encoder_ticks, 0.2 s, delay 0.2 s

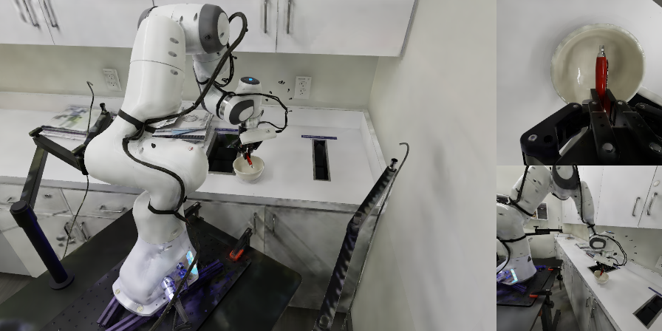R joints 23 39 -8 -118 26 159 -63, 577 144 93, 6 9 -99, -81 58 1, 13. Camera -334 -480 878, 66 45 -60, 55 -83 -1
2310,2487,1953,711,2345,3858,1331,13

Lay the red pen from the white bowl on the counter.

2373,2486,1883,735,2298,3792,1398,0
